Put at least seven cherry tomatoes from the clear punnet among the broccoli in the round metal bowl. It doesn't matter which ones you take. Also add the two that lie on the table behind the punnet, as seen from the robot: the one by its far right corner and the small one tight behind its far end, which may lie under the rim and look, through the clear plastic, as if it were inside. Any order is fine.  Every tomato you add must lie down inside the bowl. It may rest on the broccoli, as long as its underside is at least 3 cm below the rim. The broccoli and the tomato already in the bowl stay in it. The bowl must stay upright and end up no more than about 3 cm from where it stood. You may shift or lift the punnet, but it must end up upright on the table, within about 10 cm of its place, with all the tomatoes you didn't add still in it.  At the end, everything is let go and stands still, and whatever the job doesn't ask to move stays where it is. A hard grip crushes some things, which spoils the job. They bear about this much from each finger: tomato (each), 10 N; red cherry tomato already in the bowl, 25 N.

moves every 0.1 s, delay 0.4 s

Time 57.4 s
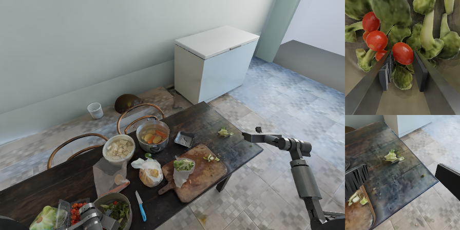C545 R628709416499568573600501500096e634670280 L417760302500600501594500465036e362669243 E500545

L485465505498508498500
L472467512497512497500
L460471518496516496500
L450482522496517496500
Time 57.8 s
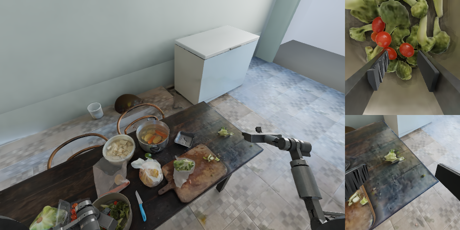C545 R628709416499568573600501500096e634670280 L416751302502600500592498461040e357668244 E500545

L445492524496517496500e458485522
L443500524496518496500e462484522
L444506524495518496500
L450515521496516497500
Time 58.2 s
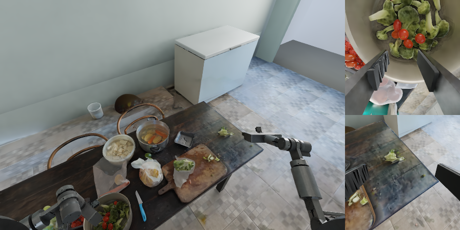C545 R628709416499568573600501500096e634670280 L400739308507599492580489441040e343665252 E500545

L458523519496515497500
L469524513496512498500
L479523510498508498500
L488517505499505499500
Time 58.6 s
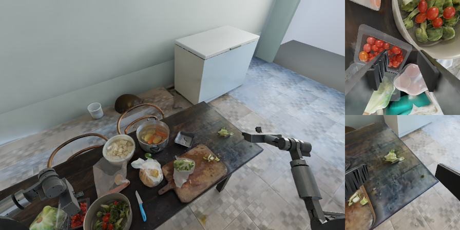C545 R628709416499568573600501500096e634670280 L377742317511598483559480422040e329658262 E500545

L494510502499503500500
L498505501
hold
hold
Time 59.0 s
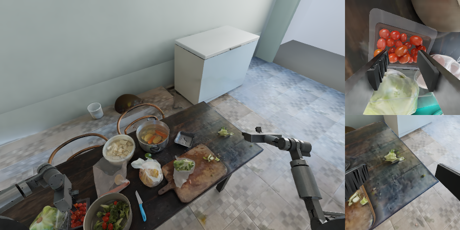C545 R628709416499568573600501500096e634670280 L367752322511597477547475415040e326656268 E500545

hold
L500504498500501499490
L500508496500502499490
L500514493
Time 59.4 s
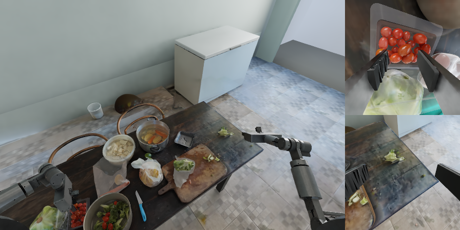C545 R628709416499568573600501500096e634670280 L366753322510597477546474415040e326656269 E500545

L500519492500502500500
L501518493
L502515495
L502512496
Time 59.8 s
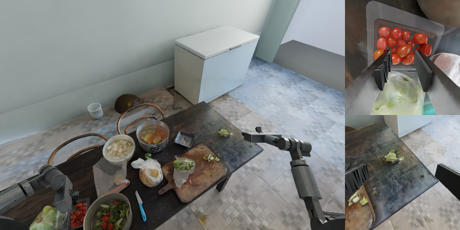C545 R628709416499568573600501500096e634670280 L366757321511597477544474414031e327657269 E500545

L501510497
L500506498
L501503499
L501502499
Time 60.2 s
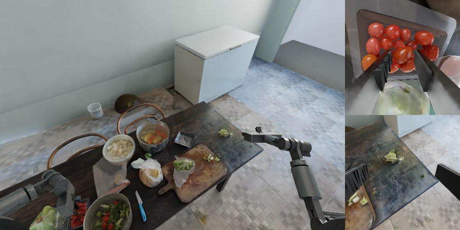C545 R628709416499568573600501500096e634670280 L367764318511597476543474413031e329658268 E500545

hold
hold
hold
L499500500500500500495
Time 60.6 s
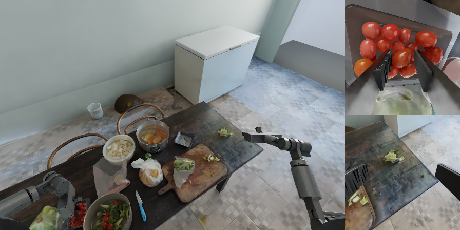C545 R628709416499568573600501500096e634670280 L367766318511597476543474413031e330659268 E500545

L499500500500500500495
L500500500500500500495
hold
hold
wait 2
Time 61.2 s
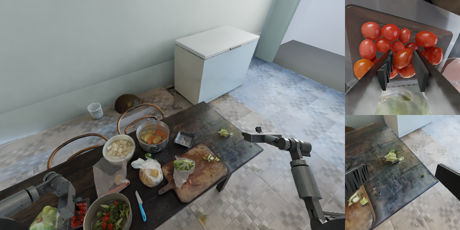C545 R628709416499568573600501500096e634670280 L367766317511597476543474413025e330659268 E500545

L500496501
L499493502
L499486503
L499480505500499500500
L506473503501492501500
L513468500502486502500
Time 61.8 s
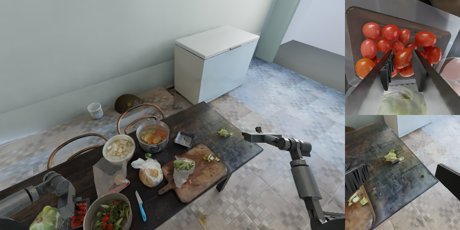C545 R628709416499568573600501500096e634670280 L367764318511597476543474413024e329658268 E500545

L513472498501486502500
L513475497501487502500
L510483498501492501500
L507491499500496501500
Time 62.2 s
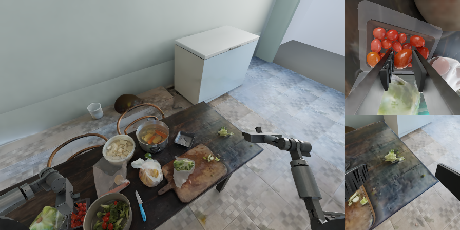C545 R628709416499568573600501500096e634670280 L370753319512597479553476419024e327657266 E500545

L503496500
hold
hold
hold
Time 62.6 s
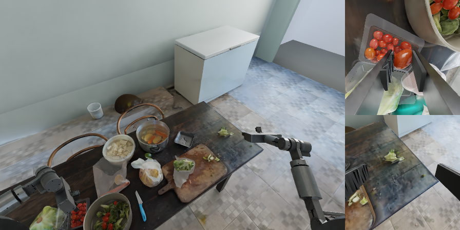C545 R628709416499568573600501500096e634670280 L374745318512598481564478427024e327657262 E500545

L503497500500496500500
L507494499501493501500
L516490497501486502500
L525487496501479503500
L538489494502473504500
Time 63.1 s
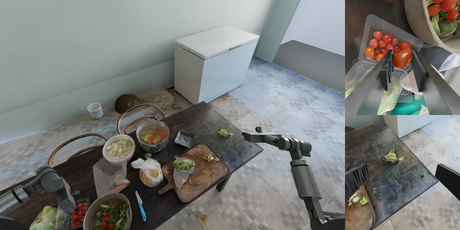C545 R628709416499568573600501500096e634670280 L374744318512598482567478429024e328658261 E500545

L548491492503468505500
L555497490503466505500
L559503489502465505500
L554516490502468505500
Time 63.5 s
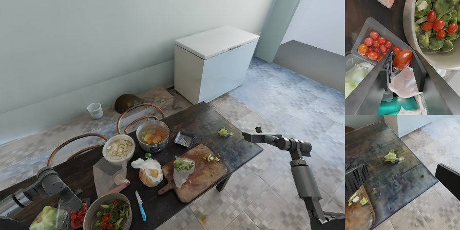C545 R628709416499568573600501500096e634670280 L385739317511599488587484453024e338663256 E500545

L548527491502470504500
L534531492501477503500
L522534495501484502500
L513529497501489502500e523500493
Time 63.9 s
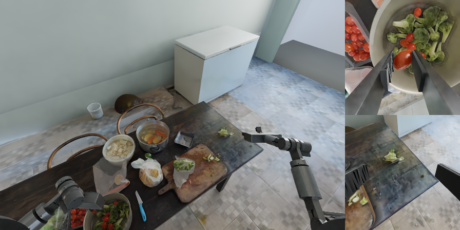C545 R628709416499568573600501500096e634670280 L408742314506600498600494504023e360670247 E500545

L509523497500493502500e518500496
L506515498500495501500
L503508499
L501504500
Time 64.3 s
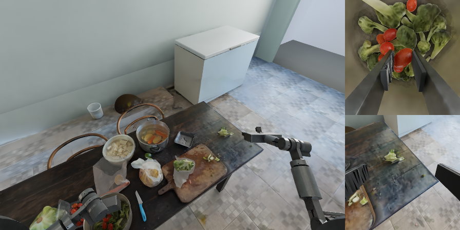C545 R628709416499568573600501500096e634670280 L419756312502600501595498532023e376671242 E500545

hold
hold
hold
L500496500500499500517
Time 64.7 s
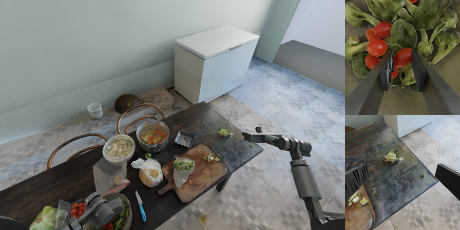C545 R628709416499568573600501500096e634670280 L421760311501600501593499536023e379671241 E500545

L500492500500499500517
L499484500500498500500
L497476500500496500500
L490468500501487500500
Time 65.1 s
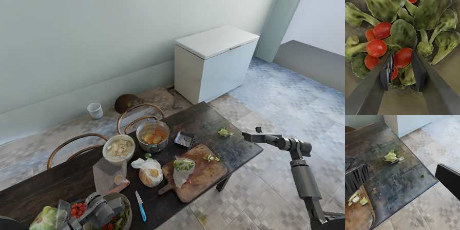C545 R628709416499568573600501500096e634670280 L421759311501600501593499537036e379671241 E500545

L484462500501479500500
L473470499501472501500
L462478500502466501500
L456487499501464501500
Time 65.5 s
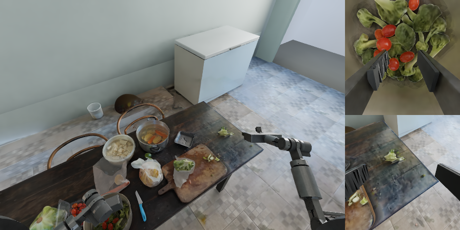C545 R628709416499568573600501500096e634670280 L418749312500600502588499547040e381670238 E500545

L453495499501463501500
L452501499502463501500
L453504499501463501500
L461516499501465501500
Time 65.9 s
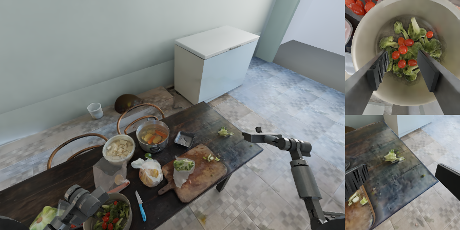C545 R628709416499568573600501500096e634670280 L402739312497600503555499584040e384669232 E500545

L470528500502468501500
L483532498501476501500
L494532499500484500500
L498522499500491500500e495502503
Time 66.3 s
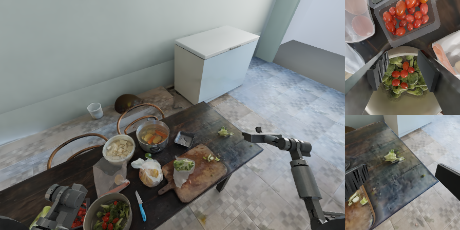C545 R628709416499568573600501500096e634670280 L382742312494600503500497600040e387668229 E500545

L500513499500495500500e491501501
L499506499
hold
hold
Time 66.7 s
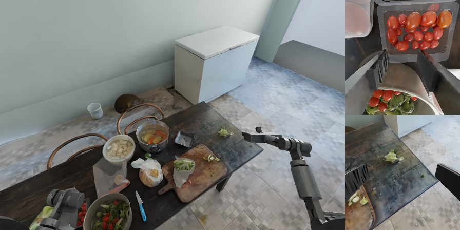C545 R628709416499568573600501500096e634670280 L377754312492600503473495596040e390669230 E500545

hold
L499505500502501499489
L498509499504501497489
L496515497504500496500
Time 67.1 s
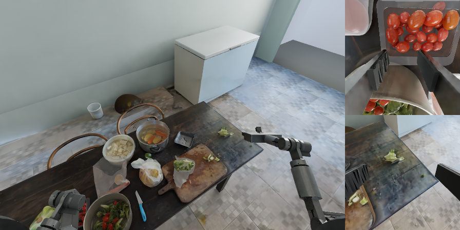C545 R628709416499568573600501500096e634670280 L377756311492600502471495596040e388669229 E500545

L495521497505500495500
L497520498503501497500e486499494
L498517499e490501501
L499513501
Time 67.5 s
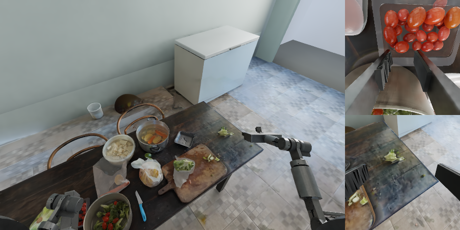C545 R628709416499568573600501500096e634670280 L377760312496600508471492595030e386668227 E500545

L499510501
L499506500
L500504500
L500502500
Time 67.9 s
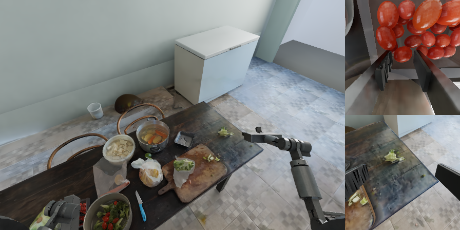C545 R628709416499568573600501500096e634670280 L376768311499599510472490595030e382668226 E500545

hold
hold
hold
L500500500500500500495
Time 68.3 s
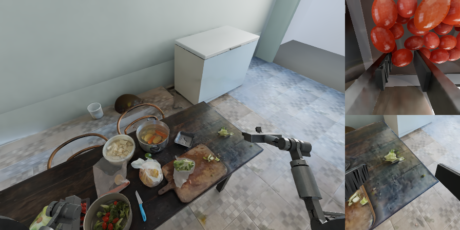C545 R628709416499568573600501500096e634670280 L376770312499599510472490595030e382668227 E500545

L500500500500500500495
hold
hold
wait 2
L500497499
